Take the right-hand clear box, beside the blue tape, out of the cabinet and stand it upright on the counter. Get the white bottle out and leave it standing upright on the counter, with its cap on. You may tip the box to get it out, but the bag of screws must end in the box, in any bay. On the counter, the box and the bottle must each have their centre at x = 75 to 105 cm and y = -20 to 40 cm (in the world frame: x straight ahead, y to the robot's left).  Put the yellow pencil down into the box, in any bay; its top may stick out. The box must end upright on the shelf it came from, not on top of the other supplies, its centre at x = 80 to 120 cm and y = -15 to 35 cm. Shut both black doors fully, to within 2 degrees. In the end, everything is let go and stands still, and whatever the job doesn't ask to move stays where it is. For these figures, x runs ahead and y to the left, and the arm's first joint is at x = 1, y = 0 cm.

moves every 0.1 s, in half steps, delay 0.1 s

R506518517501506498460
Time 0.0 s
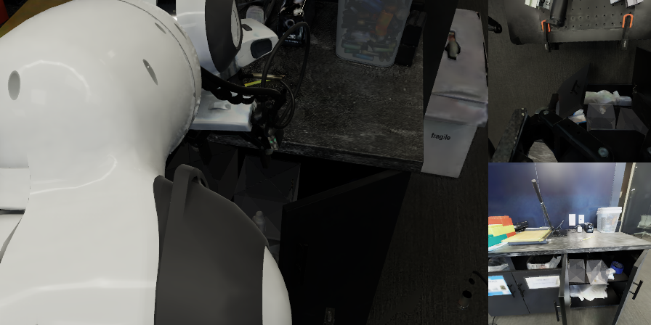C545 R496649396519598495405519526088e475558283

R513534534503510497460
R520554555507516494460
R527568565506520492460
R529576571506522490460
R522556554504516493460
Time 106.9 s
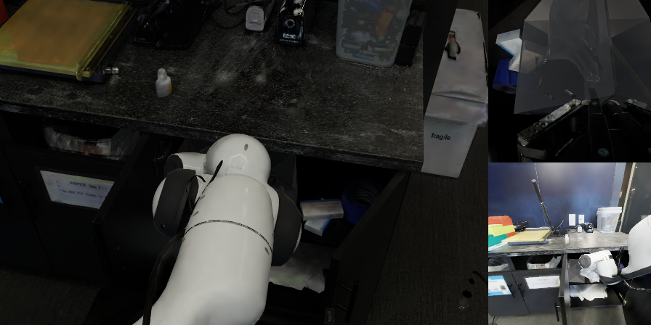C545 R512771507557563553432500573003e492659381

hold
hold
hold
hold
R499500498500500500514
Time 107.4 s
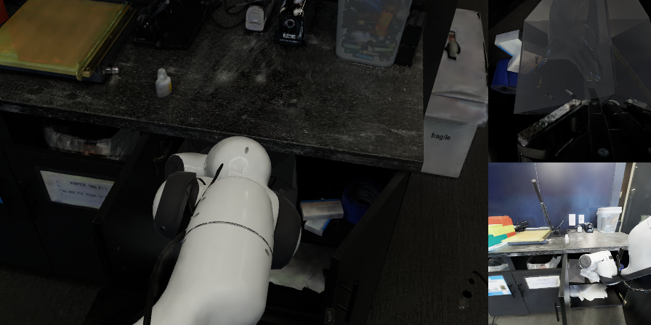C545 R512771507557563553432500573003e492660381

R499500498500500500507
R499500498500500500505
R499502496
R497504495
R497504495
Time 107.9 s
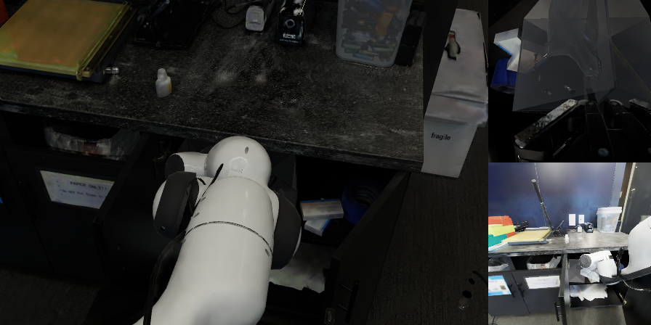C545 R512771507557563553432500573010e492660381

R498504494
R498504494
R498504494
R499502496
hold
R497494495
R492490492501500498500
R488486487
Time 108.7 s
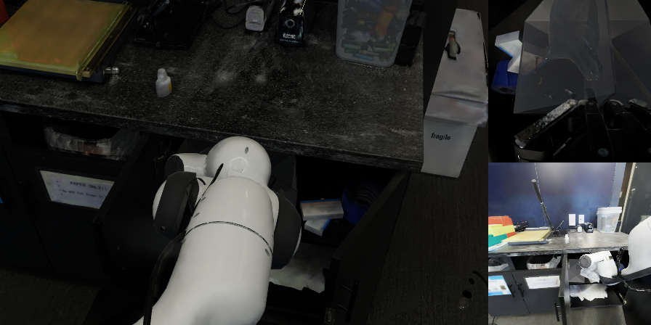C545 R512771507556564553432500573010e492659381

R485482483
R485480481505502495506
R484476479504502493506
R480472472506502492500
R475468467506502492500
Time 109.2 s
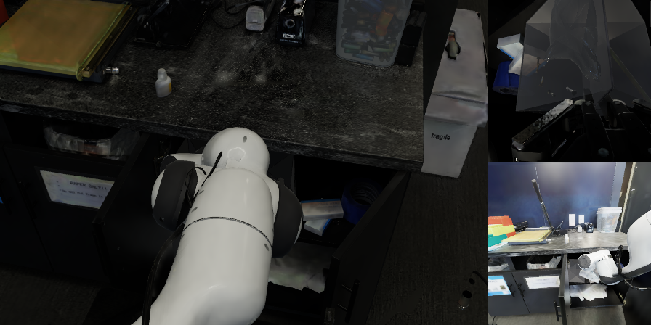C545 R507770504556564553431500573016e491653382

R474462463508502490500
R476456463508502490500
R479452460508502490500
R483450459508502490500
R490446445506498490500
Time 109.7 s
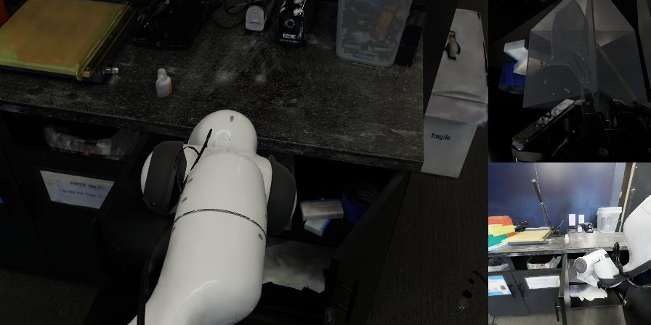C545 R501767498557562554432500573016e489643384

R496442431504496491500
R509436417500494492500e484372496
R518434404498494492500e487366489
R519436416500494492500
R515432415499492496500
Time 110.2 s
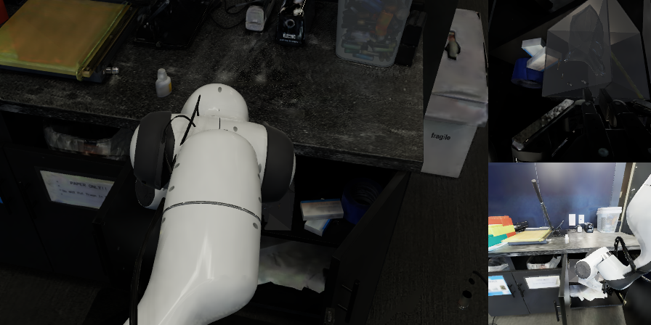C545 R501761486558561554429505570016e488628384

R511430415498492499500
R507436426498492499500
R493428419493494506500
R479420412491496515500
R453410415484502527500
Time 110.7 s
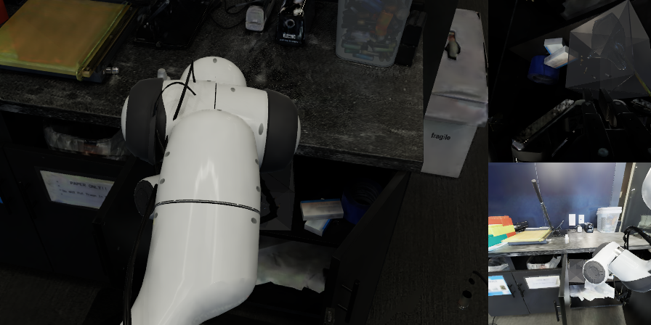C545 R500752470554567552426507567016e489609379

R434402420480508536500e530374442
R415390437476510541500e533380436
R402380451474508542500
R401370470474502536500
R403362484477498529500
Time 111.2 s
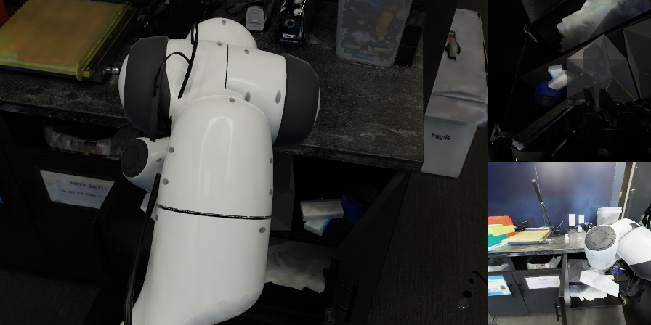C545 R484737460538584538429500571016e492593371

R406358498480492520500
R411356507483488515500
R413358515484486510500
R415362516484486508500
R420392517483486506500
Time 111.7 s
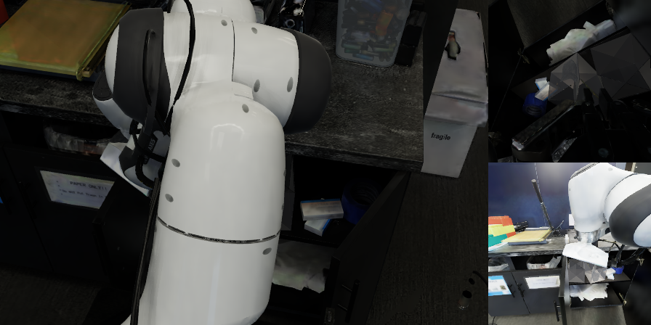C545 R465712461524592530425498566016e492581362

R421420521485488506500
R420444527487490505500
R441464528488492503500
R436484533489494505500
R427500538489494505500
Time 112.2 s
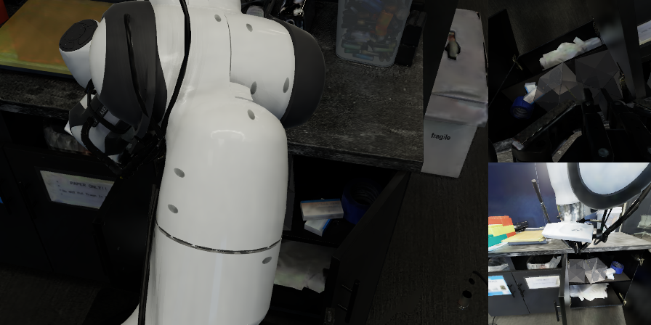C545 R451701462519595525420500561016e489578360

R411512540487494507500
R423514539489496507500
R419516540489496507500
R417518540489496507500e467558548
R410518542487496507500e459564550
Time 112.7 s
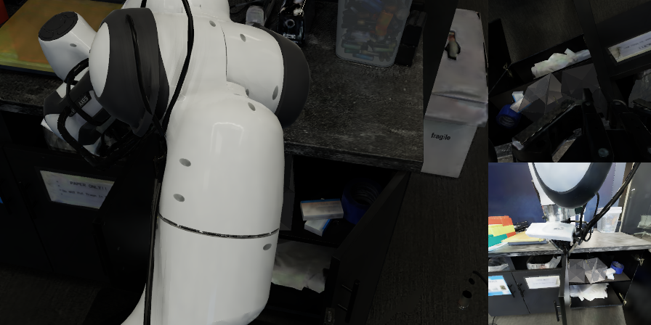C545 R436704465514597520418500557016e487584365

R425516538489496505500
R430528541490496503500
R436542541490496503500
R440550540491498504500
R453544535492500502500
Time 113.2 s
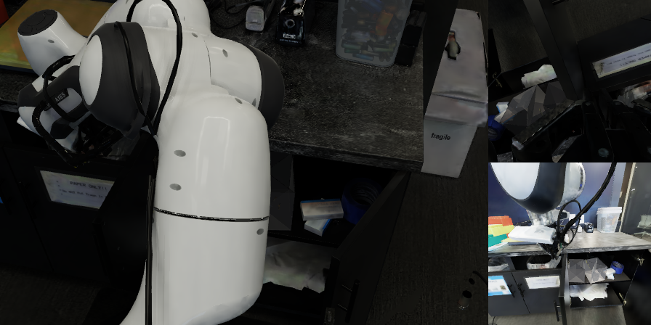C545 R422709467509598516415500553016e482592371

R473546532
R491544527
R500540525
R505536526
R505528526
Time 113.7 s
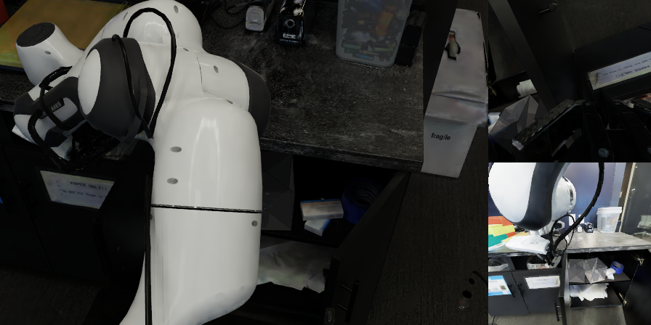C545 R419717468508599512415500553016e479599375

R503524526
R501520527
R501520529
R501520529
R502518531
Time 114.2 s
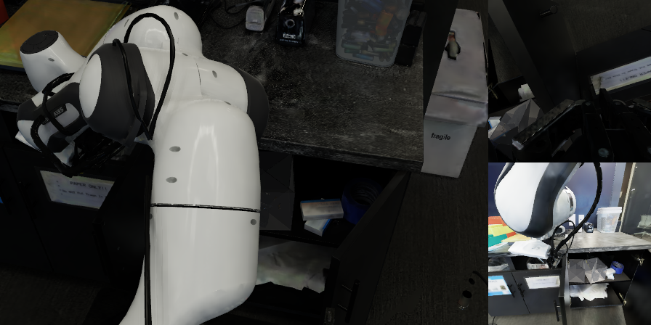C545 R419721467508599511416501554016e479601376

R500514531
R500508531
R500504531
R499502529
R501502529
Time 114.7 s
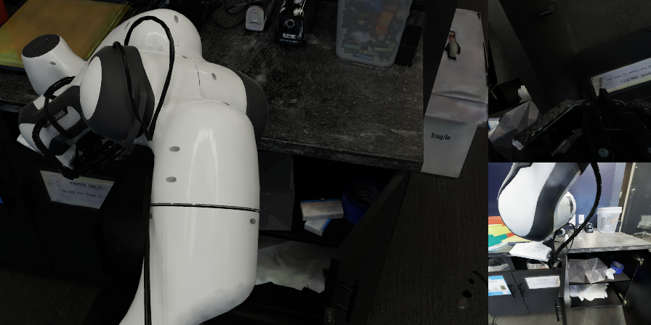C545 R419723467508599511416501554016e478603377

R501502529
R500504525
R498504517
R498502509
hold
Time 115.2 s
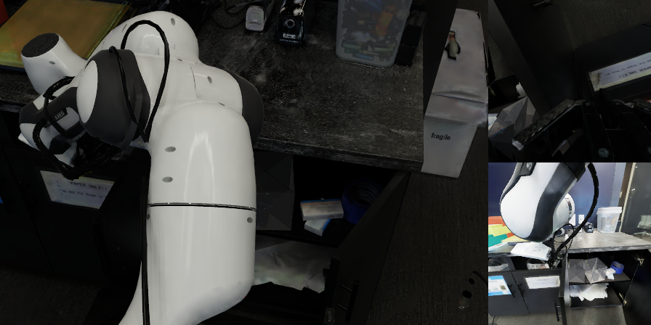C545 R419723471509599513415501553016e477604377

hold
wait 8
R514516492499498502500
R528532489
R537532484
R543524483501498502500
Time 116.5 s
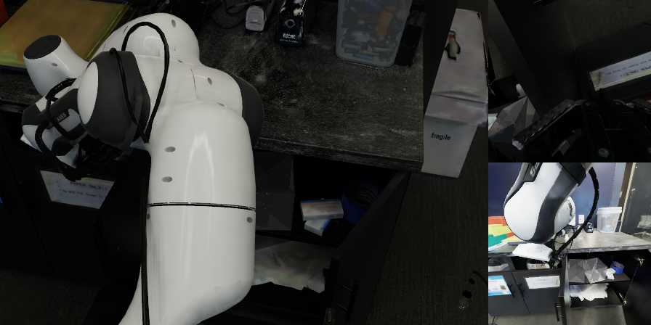C545 R422726470509599513416501554016e479604378

R537514482
R532504481504498499500
R528496480
R527492478
R531490475508500498500
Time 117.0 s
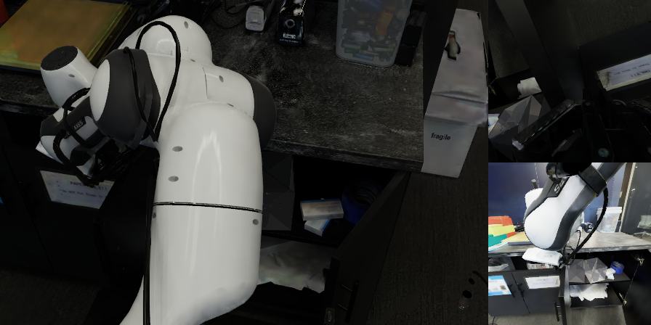C545 R427729469509599514415501552016e481603377

R536490472509500496500
R551492466514500492500
R564492459518500489500
R583492455523498486500
R597494452525498485500
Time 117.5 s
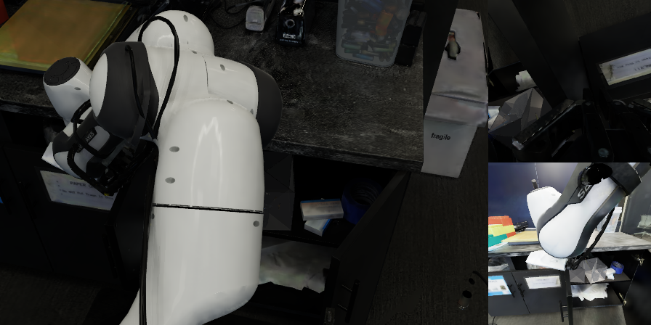C545 R432729468512596524414498550016e482598375

R608496453526500483500
R613498456528500482500
R611500465528500482500
R607500474528500482500
R599504484526500483500
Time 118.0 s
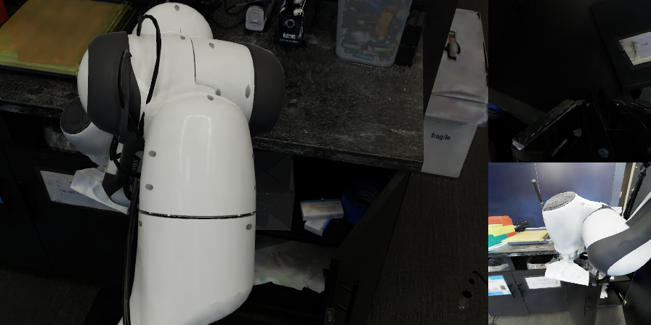C545 R451730464521588543412498547015e482592371

R594506496527500485500
R587510508528500487500
R584512519528500487500e485506504
R578514531527500485500e488518511
R575520540527500485500
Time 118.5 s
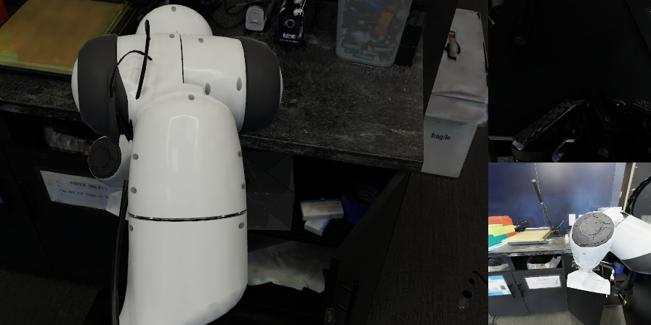C545 R469733467529576559411499545015e481592371

R567524551527500485500
R561528560528498487500
R552530565526498487500
R546530565524498488500
R534528559518500491500e528556530
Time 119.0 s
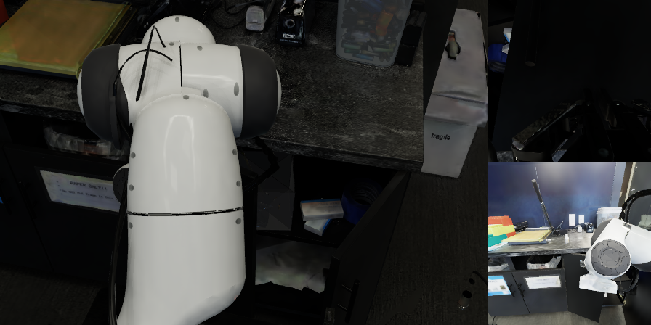C545 R481736474534564568410501544015e481597374

R525524556517500494500e536552528
R517520549512500497500
R514516544508500500500
R508512539
R503508536e538530513
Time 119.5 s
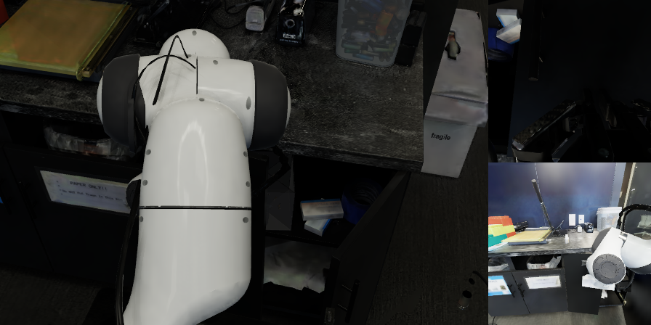C545 R486739481536558573410501544015e485603377

R497508528e540524510
R498508525
R502508524
R500508523
R498506525
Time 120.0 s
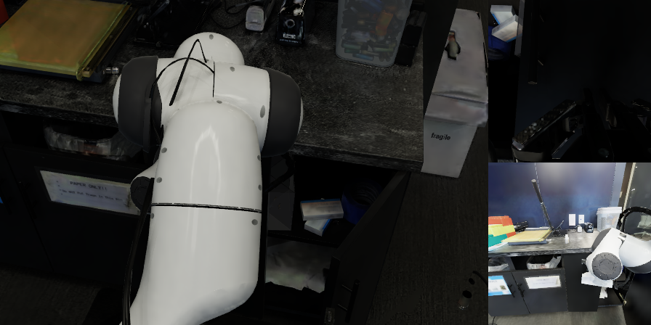C545 R487739484536558573411499545015e488605378

R498508525e533524508
R497508521e531522506
R498508517
R499508513
R499506513
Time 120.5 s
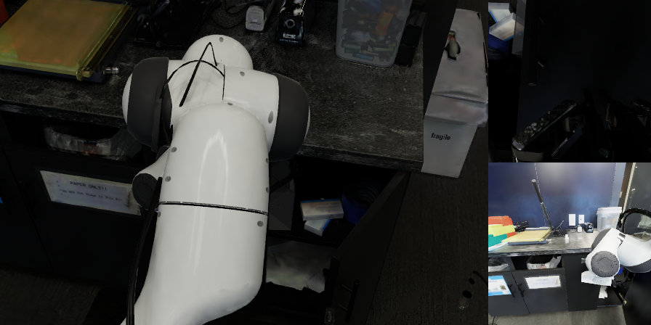C545 R487739486536558573410499544015e490606378

R497504511
R497504511
R499502511
R501498510
R503496510
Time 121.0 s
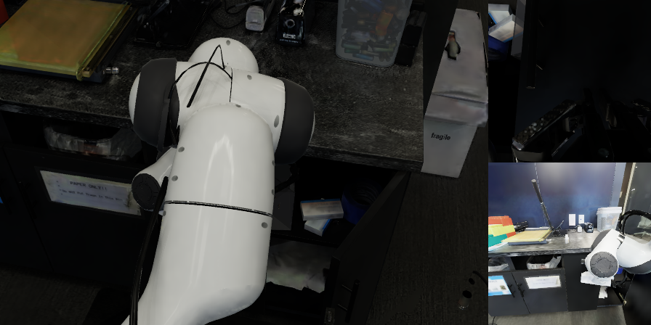C545 R486740486536559573410500544015e492607379

R503496510
R503496510
R503496510
R503496510
R503496510
R503496510
R500490494
R496484476
R503474450495500497500
R508462421488498495500
R513458408484498494500e514418459
R532450394473498491500e518406450
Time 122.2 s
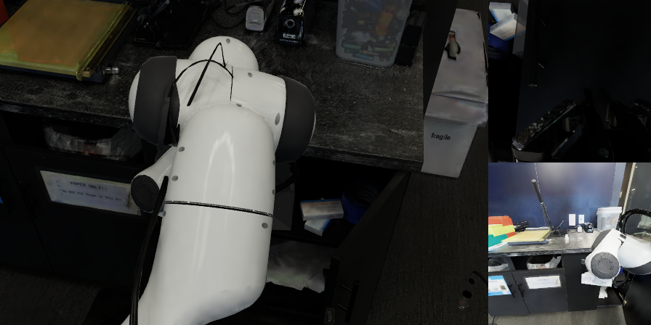C545 R486738483536559573409503542015e493604377

R550446390464498489500
R548452399464500491500
R550450398460498490500
R551452394456498489500
R543458402460498490500
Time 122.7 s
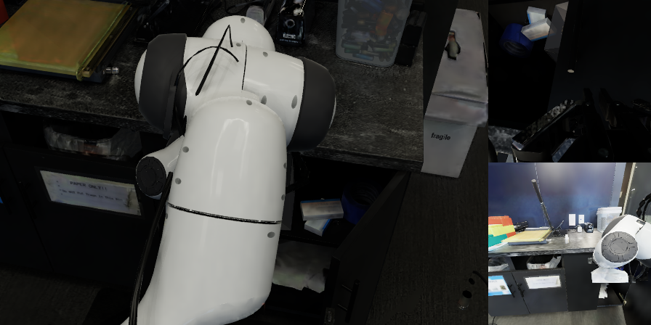C545 R495731472540568561410519538015e496593371

R546456401460498490500
R550454398458496490500
R543458404463498493500
R549456402463498493500
R552454400461496494500
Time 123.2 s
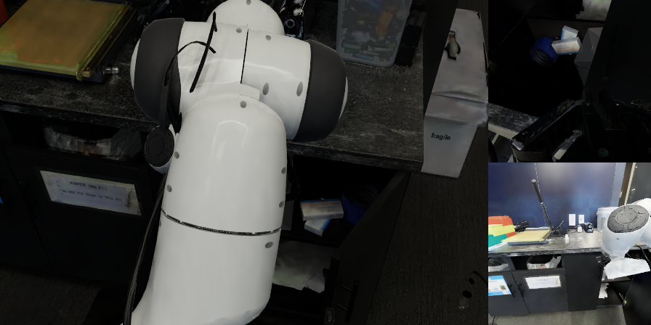C545 R506724461546577544411537528015e497584364

R549458402463496493500
R552458400464494497500
R554458399467492498500
R560460396465492499500
R541468413475496500500
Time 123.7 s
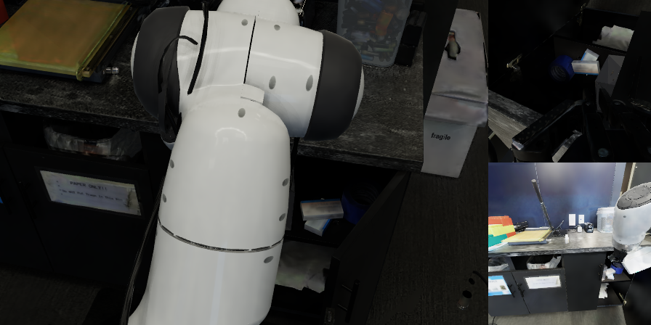C545 R516720450549582530413546515015e499578358

R541470413476494504500
R543472412476492504500
R556472405473490507500
R544472416479492507500
R546472416481492507500
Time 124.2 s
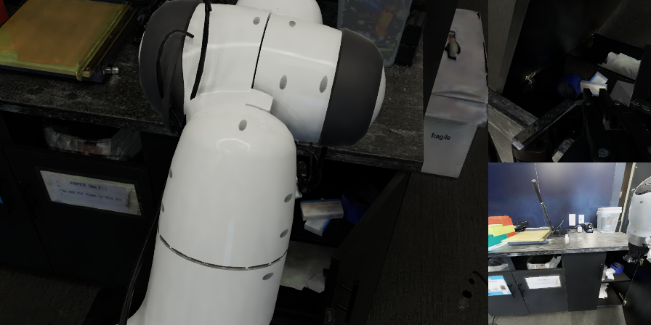C545 R527717440548585520413549501015e502574352

R548472413479490507500
R552474408477488508500
R541476421484492508500
R543476420484492508500
R545474418482490509500
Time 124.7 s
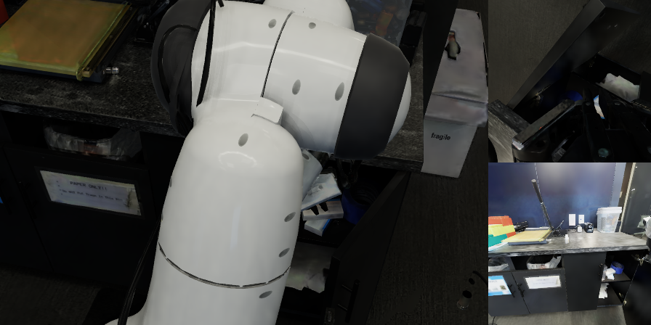C545 R539714430546588513413547486015e505570346

R550474413480488509500
R539476426486492510500
R540474425486492508500
R542474423484492508500
R549474417480490509500
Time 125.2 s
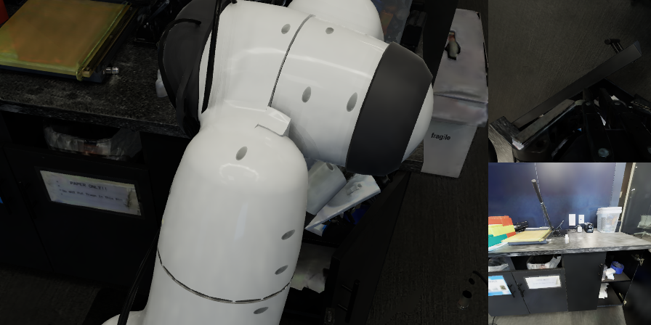C545 R550712420543590505414542472015e508568341

R537476426486492508500
R542480423483492506500
R541486421483492505500
R543490420481492505500
R535490429485494504500
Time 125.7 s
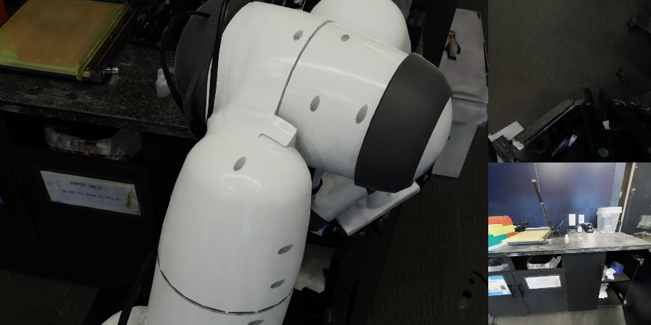C545 R563711410540591497417535458015e511567338

R519506445489498505500
R501518458495502503500
R491526467497504503500
R487530474499504502500
R490528478
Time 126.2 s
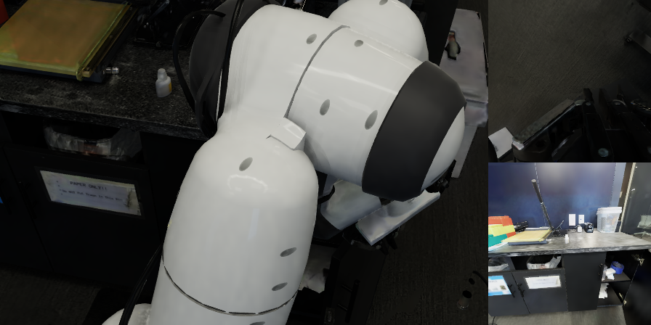C545 R565714405539592493418532453015e513568337

R494524483501506502500
R495520489502508501500
R496518493504508501500
R497518495504508499500
R497514497506508498500
